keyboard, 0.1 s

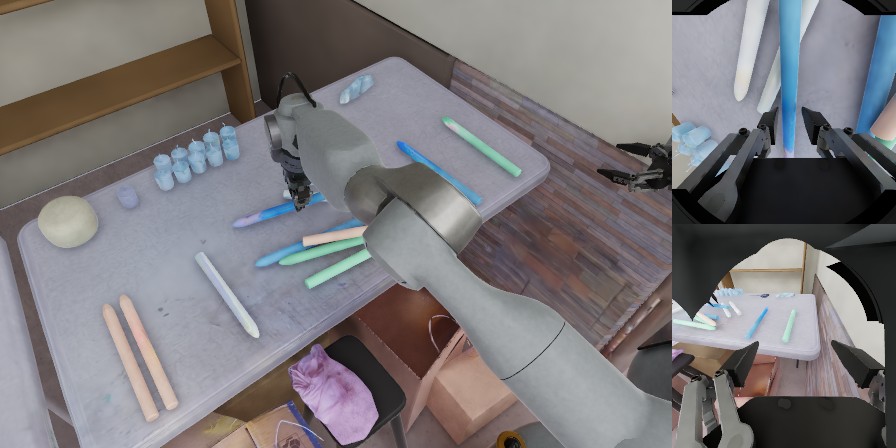R 556 690 704, -72 27 64, 67 2 74, 98. L -95 800 682, -10 97 23, 34 25 -91, 35. Camera 834, -1 79 61, 100 1 0

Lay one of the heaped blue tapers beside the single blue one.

L> f2 w1
